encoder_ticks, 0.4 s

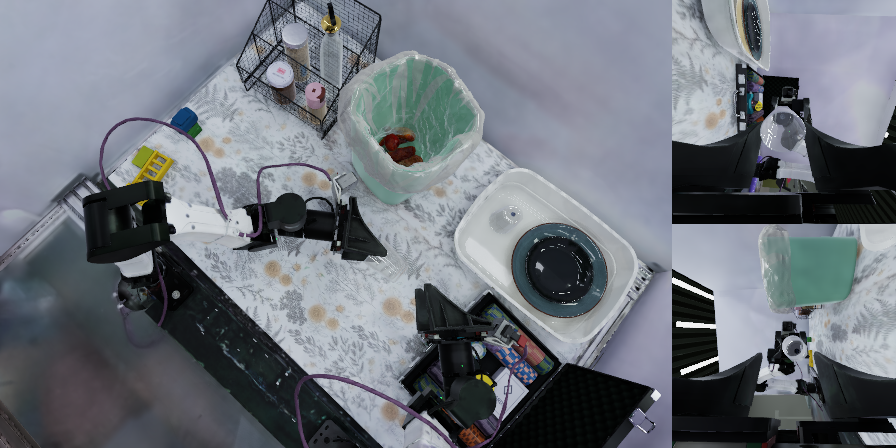R joints -5 87 25 63 -50 92, 343 -183 203, 71 70 -1, -1 1 -100, 82. L joints -37 106 48 54 19 -90, 346 -62 188, 57 -82 -6, 4 -4 100, 59. Camera 188 -95 963, 18 16 -97, 66 -75 0
1987,3039,2331,2764,1476,3094,82,1626,3253,2592,2666,2263,1028,59

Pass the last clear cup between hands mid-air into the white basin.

1987,3043,2334,2763,1470,3093,83,1621,3256,2608,2696,2260,1010,48
